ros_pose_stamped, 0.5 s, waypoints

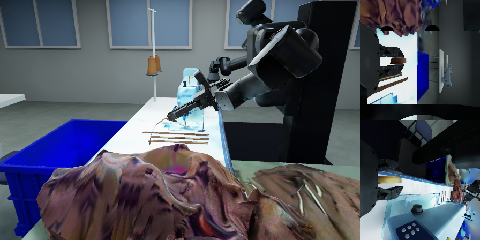R 194 -409 69, -10 70 -71, 99 14 0, 49. L 400 251 138, 86 0 -51, 0 -100 0, 24. Camera 266 1211 446, 10 -94 -32, -99 -10 0
right_pose: {position: {x: 0.1943, y: -0.4087, z: 0.0693}, orientation: {x: -0.604, y: -0.699, z: -0.251, w: 0.290}}
right_gripper: {position: 0.0492}
left_pose: {position: {x: 0.3997, y: 0.2513, z: 0.1377}, orientation: {x: -0.868, y: 0.002, z: -0.497, w: 0.001}}
left_gripper: {position: 0.0237}

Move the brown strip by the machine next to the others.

right_pose: {position: {x: 0.1943, y: -0.4086, z: 0.0692}, orientation: {x: -0.605, y: -0.698, z: -0.250, w: 0.290}}
right_gripper: {position: 0.0489}
left_pose: {position: {x: 0.3200, y: 0.2515, z: 0.0634}, orientation: {x: -0.913, y: 0.001, z: -0.409, w: 0.000}}
left_gripper: {position: 0.0106}
